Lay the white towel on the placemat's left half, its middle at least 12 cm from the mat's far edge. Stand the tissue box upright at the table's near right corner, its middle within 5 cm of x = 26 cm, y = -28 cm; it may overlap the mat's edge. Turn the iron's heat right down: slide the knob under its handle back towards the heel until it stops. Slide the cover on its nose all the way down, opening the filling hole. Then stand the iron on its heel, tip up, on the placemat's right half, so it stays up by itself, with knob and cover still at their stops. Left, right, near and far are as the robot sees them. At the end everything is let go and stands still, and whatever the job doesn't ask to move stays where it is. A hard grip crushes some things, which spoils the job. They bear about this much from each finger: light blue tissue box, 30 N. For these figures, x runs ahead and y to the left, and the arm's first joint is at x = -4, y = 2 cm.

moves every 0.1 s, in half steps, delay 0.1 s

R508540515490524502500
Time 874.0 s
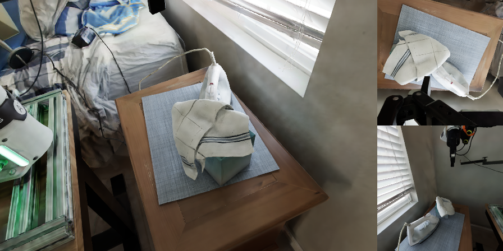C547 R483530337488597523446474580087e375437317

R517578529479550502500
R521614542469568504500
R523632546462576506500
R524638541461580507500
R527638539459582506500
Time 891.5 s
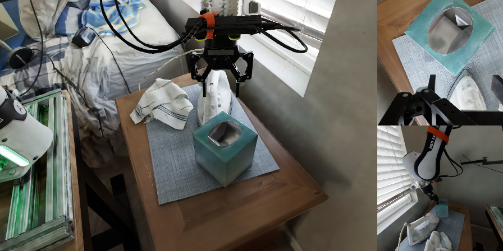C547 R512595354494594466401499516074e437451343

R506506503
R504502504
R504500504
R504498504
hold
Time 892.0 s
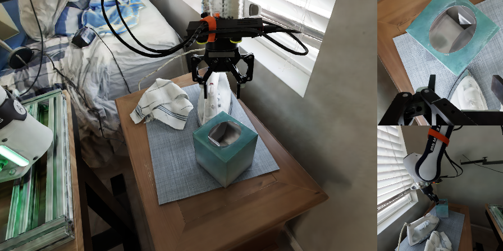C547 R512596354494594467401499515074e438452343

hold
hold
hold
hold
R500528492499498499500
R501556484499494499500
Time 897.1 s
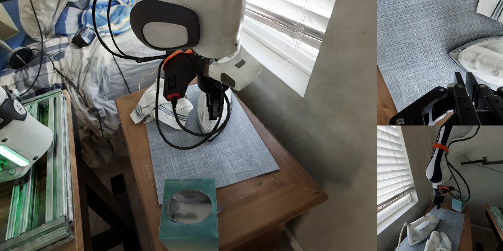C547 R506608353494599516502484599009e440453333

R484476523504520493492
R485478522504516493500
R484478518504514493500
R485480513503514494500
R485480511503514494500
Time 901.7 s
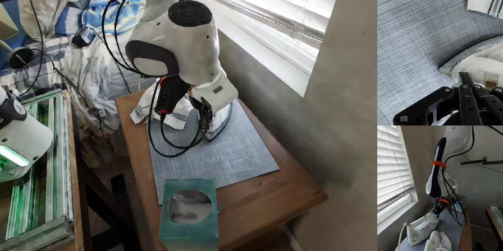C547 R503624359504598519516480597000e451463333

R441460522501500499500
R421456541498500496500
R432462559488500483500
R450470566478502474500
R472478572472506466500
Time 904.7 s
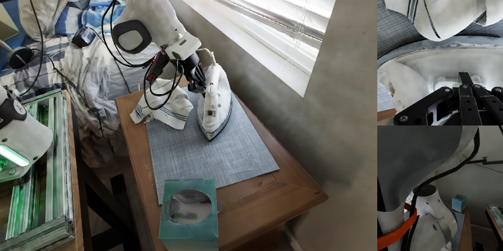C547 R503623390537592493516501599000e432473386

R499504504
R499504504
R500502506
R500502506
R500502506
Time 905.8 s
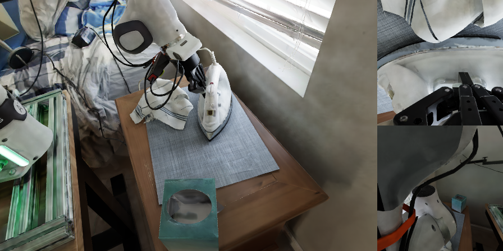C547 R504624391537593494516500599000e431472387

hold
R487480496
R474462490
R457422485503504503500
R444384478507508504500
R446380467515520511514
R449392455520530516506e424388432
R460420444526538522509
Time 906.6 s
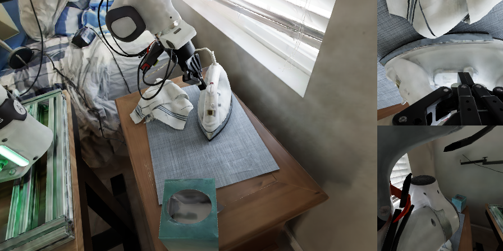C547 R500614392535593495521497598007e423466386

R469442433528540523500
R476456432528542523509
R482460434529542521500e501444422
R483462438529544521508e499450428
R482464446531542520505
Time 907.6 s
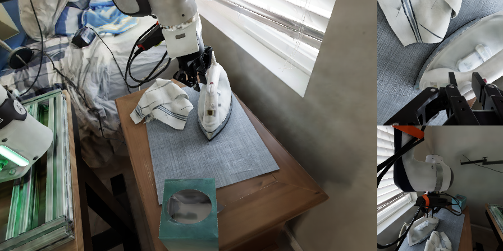C547 R499604379513598516568480570029e423452369

R493480458531544520506
R495484458531546520510
R497486456529546519506
R498488458529546519509
R498490458529546519505
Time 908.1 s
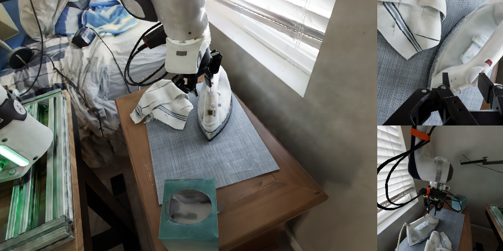C547 R500603374506595531586479546043e426450362

R500494459528546520509
R501498457528546520505
R502502456526546522511
R501508455526546522506
R498508460518534516505
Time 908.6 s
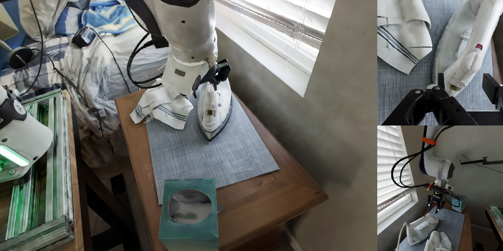C547 R502602370505588547597484519056e431451357

R497510462516532515505
R496510466513532515505
R497508468513532515505
R497508465515532516506
R497508462516532515506
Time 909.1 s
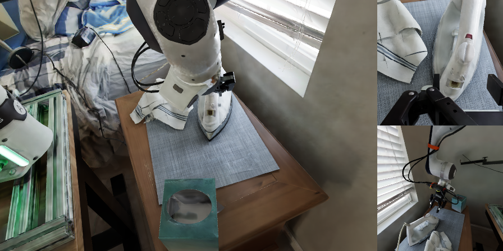C547 R504603367507583555600492500065e435453355

R498508460518534516500
R494508465510526512500
R492506471506518508500
R488504478502512507500
R487502482500508506500
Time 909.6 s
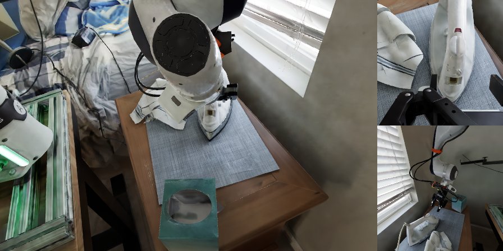C547 R505603364509579561599498487070e438455353

R487502482499508504500
R485502481499508504500
R485502481500506503500
R487502482
R490500488
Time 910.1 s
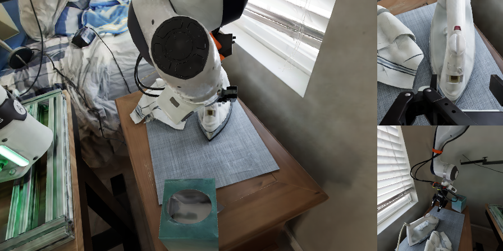C547 R505604363510579561599500484070e438455353

R493498496
R497496503
R500494506
R500494506
R500494506
R500494506
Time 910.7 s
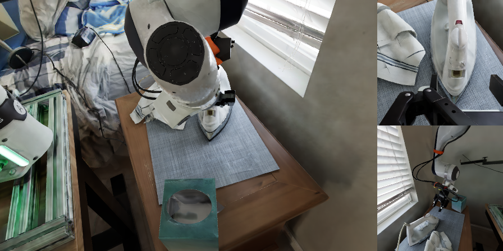C547 R504604361510579561599501483070e439455352

R499496504
R497498503
hold
hold
hold
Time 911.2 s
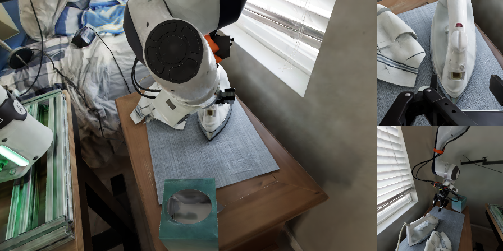C547 R504603362510578561599500484070e438454352

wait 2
R505524518
R509546538497502500500
R509566549497504500500
R511582551
R515592546
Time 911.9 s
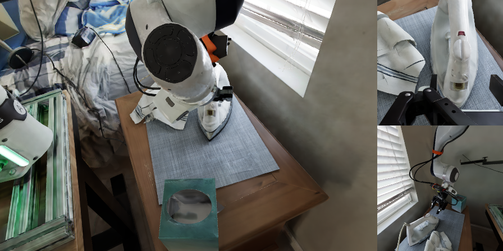C547 R504606368512577562598499482070e439456354

R519590539494498503500
R521586533
R522566518496498502460
R519548506496500502460
R518532498496500502460
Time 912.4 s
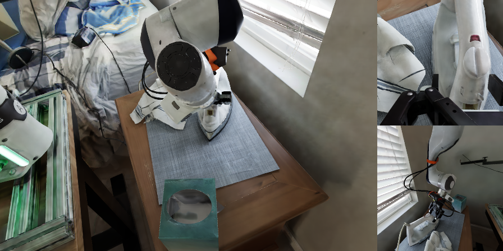C547 R504617376511578562598500482062e444463360

R515522495497500500460
R510520495497500500460
R504520496499500501461
R504520496499500501463
R504520496499500501463
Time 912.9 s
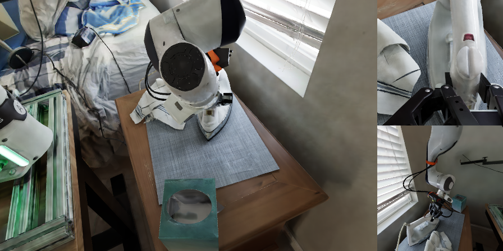C547 R506618376512578561598499481036e445465361

R504520496499500501463
R504520496
R504520496
R504520496
R504520496
R505498507485500505490
R506476517468500508490
R508452527455500510490
R510426536447500511490
R509398541451500509490
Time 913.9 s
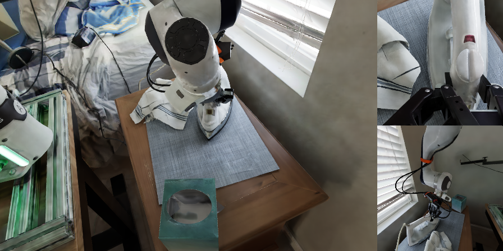C547 R506618376509585552598500482037e442463364

R506382535454502509490
R504366520465502506490
R502354504476504502490
R498344493489506500490
R493336490500508500490
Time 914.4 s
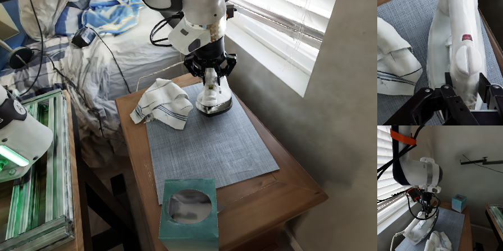C547 R508602382503598519599500485036e426455371

R487334493507506501490
R479332499513504504490
R475370507514504505490
R474408511516504504490
R475442512514502505490
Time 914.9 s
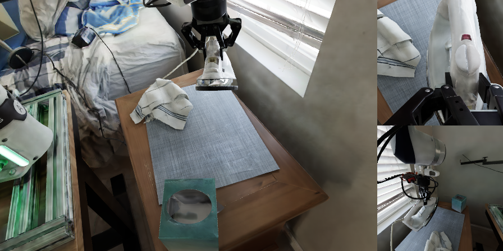C547 R510581379505599515598497483036e416444360

R479462511510502504490
R486468509509502502490
R492466509509502502490
R496464510510500501490
R498466511510500501490
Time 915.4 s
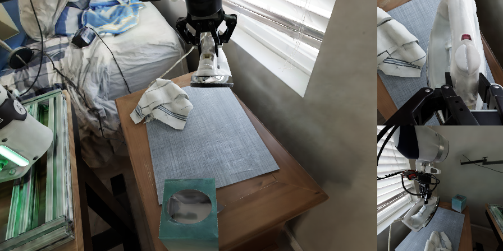C547 R507579379504599517598499482036e414442355

R500474511508500500490
R500484508
R500494506
hold
R501506499
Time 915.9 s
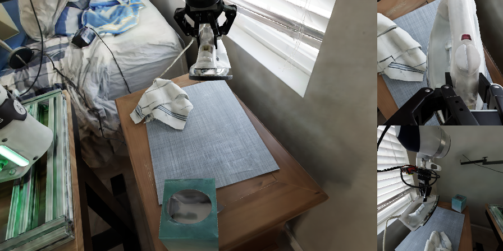C547 R507574381504598522598500482036e412440350

R501506499
R504506498
R506504500
R506504500
R506504500
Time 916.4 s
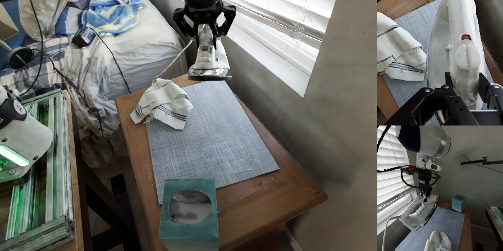C547 R506574381503598522598501482036e412440350

R506504500
R506504500
R506502500
R507500501
R507498501
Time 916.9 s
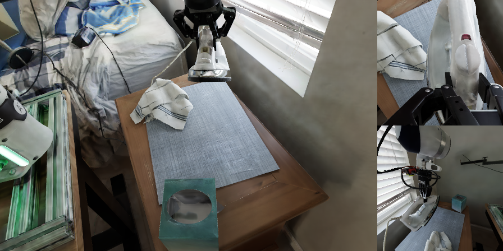C547 R506575380503598521598501482036e412440351

R506498503
hold
hold
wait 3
R507496471494498500490
R516492441490496502490
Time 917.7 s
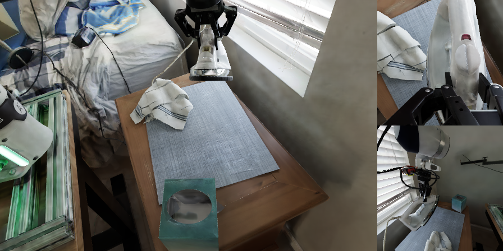C547 R507575381504598520598500482036e412440351

R520490426487494502490
R525486408485494502490
R523484401483492504490
R519484411485492505490
R519484411485490505490
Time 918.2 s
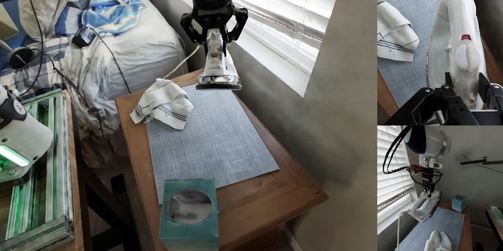C547 R511573368504599512599498485036e413440349

R522484409482490505490
R521484413483488504490
R522484409482488505490
R523484404482486505490
R522484409483486506490
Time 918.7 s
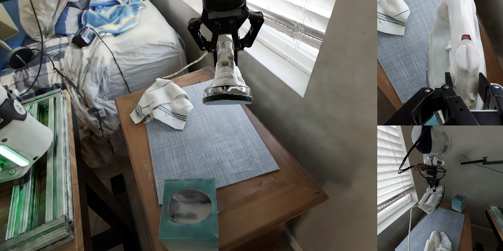C547 R515571353503600503599498488036e415440348

R523484404482486505490
R524484400480486506490
R523484407482486505490
R526488401478486507490
R528494396473486505490
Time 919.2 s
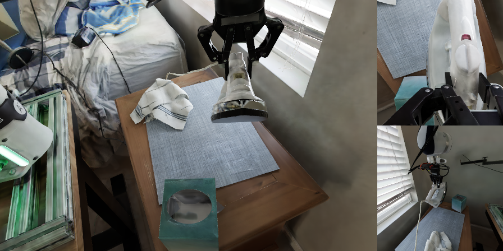C547 R519569338502600495600498493036e417442350

R526498404476486505490e532520524
R522528426470488505490e541532546
R518556448469488504490
R517558467472488504490
R515574484472490504490
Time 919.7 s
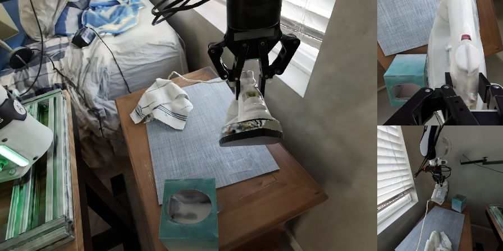C547 R522572326501599483600499497036e422445355

R513582495473494502490
R511572497477496501490
R510574498480498501490
R508572497482498502490
R510562493485500502490
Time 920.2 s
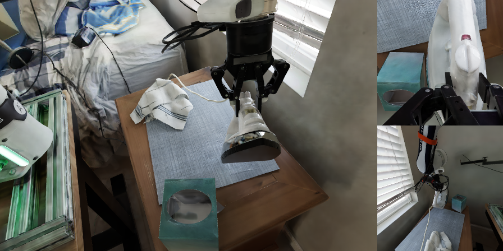C547 R523586329500596471600500500036e429454366

R509552490486500501490
R509540487489500500490
R508532488489498500490
R505522491489498500490
R504516496486498501490
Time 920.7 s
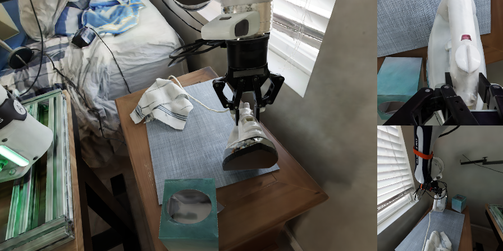C547 R524594331500593464600500500036e432461373

R502510504480498501490
R501506514472498501490
R498502520466498501490
R497504521462500503490
R496504507468500503490
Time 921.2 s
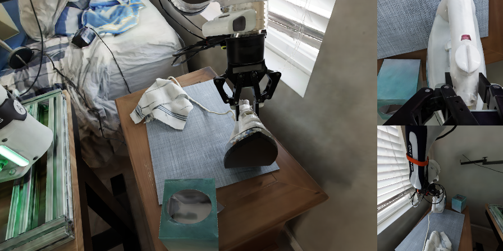C547 R525596336501591458600499500036e432465379

R496504502468500503490
R496506496470500503490
R494506495470500503490
R495506487476500502490
R494506486478500504490
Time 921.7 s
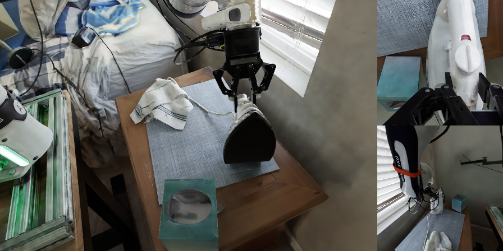C547 R525596343501584446600499500036e428472388

R495506485479500502490
R494506486476500502490
R492506488476500502490
R492506488476500502490
R494504480479500502490
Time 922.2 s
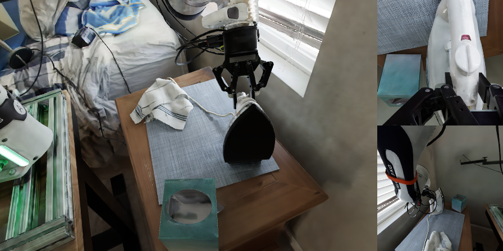C547 R525597346501579439600499500036e427477392

R495504476485500502490
R493502472487500502490
R493502469489500503490
R493502469489500503490
R493502469489500503490
R493502469489500503490
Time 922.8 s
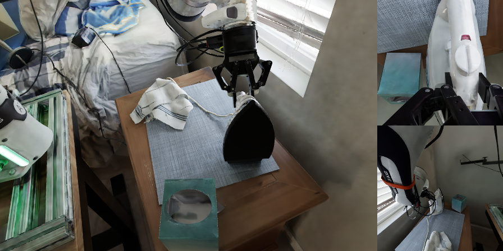C547 R525597347501577436600499501036e426479394

R492502473492500503490
R491504483494500503490
R490506491
R490506496
R492508500
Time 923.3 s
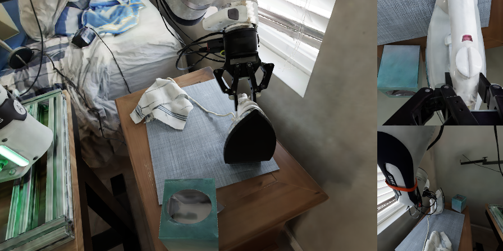C547 R525596343501574433600499501036e426481395

R490508502
R492508503
R492508503
R492508503
R492508503
R492508503
R492508503
R492508503
R495508514
R500510527
R500514538
R502516548
R502518554
R502520557
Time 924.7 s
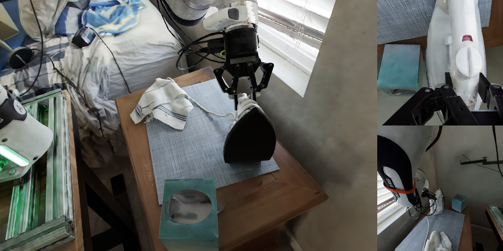C547 R525597345500573431600500501036e426482396

R501520555
R502520551506500500490
R502520548507500498490
R502520545507500498490
R503518538507500498490
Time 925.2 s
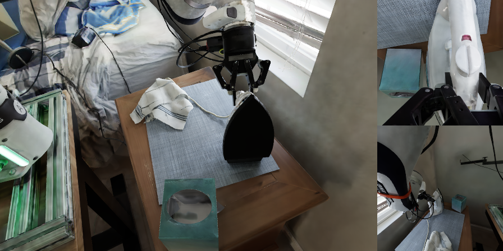C547 R525598350501572431600501502036e425484397

R503516532507502498490
R502514527508502500533
R502514524508502500533
R504512522508502500533
R506506520507502498526
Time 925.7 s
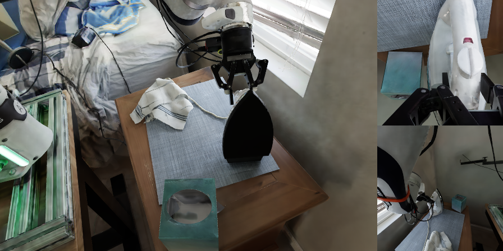C547 R524600352500572431600501502048e425485398

R513498515507502498517
R516494512506500497508
R513494507
R507496504
R501496501
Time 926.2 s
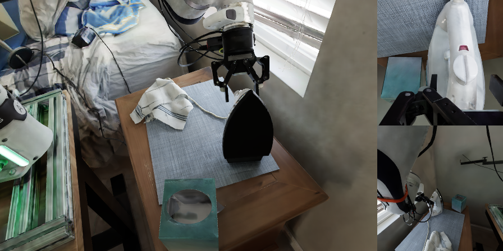C547 R525601354501574432600500501070e426485398

hold
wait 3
R497482524
R496466545
R490446567
R483430577
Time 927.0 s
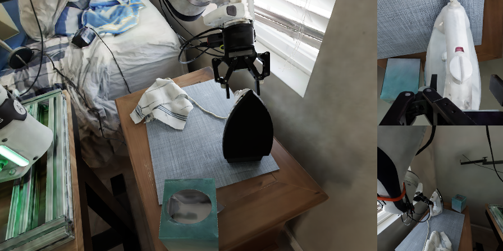C547 R526599358501575434600500502070e425484398

R468414576
R455404570
R461426543496504499500
R472452518496504499500
R484474494493504499500
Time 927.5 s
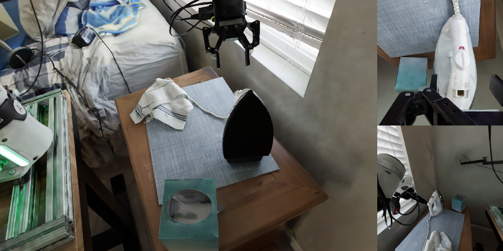C547 R521586373501576436600501503070e418477398

R491488481491504498500
R493490478490502499500
R495490482491502498500
R497492489493502499500
R497492494
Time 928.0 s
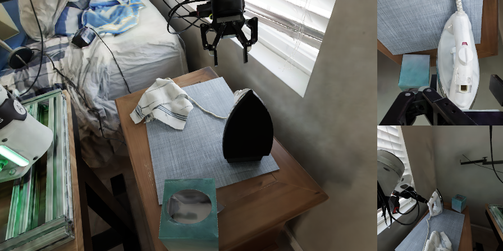C547 R520585372501575434600501502070e417476397

R497494500
R499496501
R500496503
hold
hold
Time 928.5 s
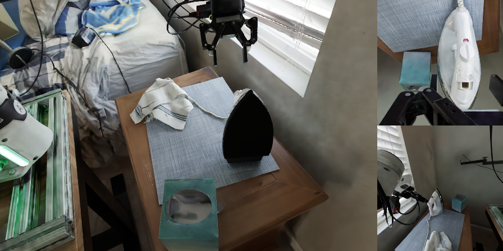C547 R520584371500574433600500501070e416476397

hold
hold
hold
hold
hold
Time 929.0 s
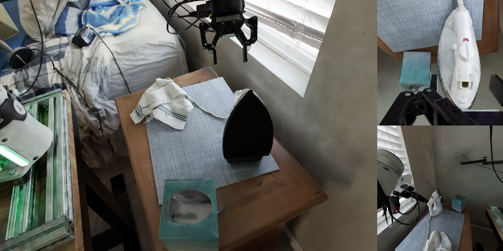C547 R520584371500574433600500501070e416476397

hold
hold
hold
hold
hold
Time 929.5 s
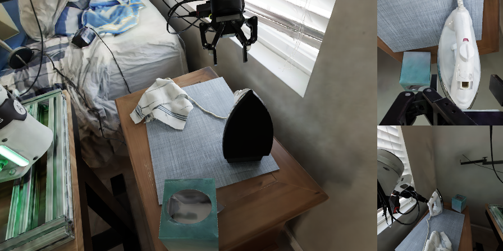C547 R520584371500574433600500501070e416476397

hold
hold
hold
hold
hold
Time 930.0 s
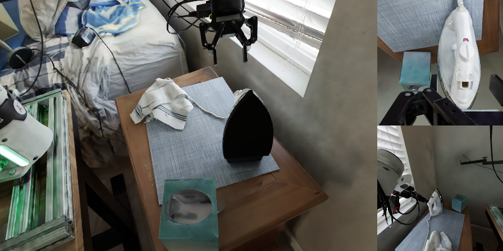C547 R520584371500574433600500501070e416476397

done
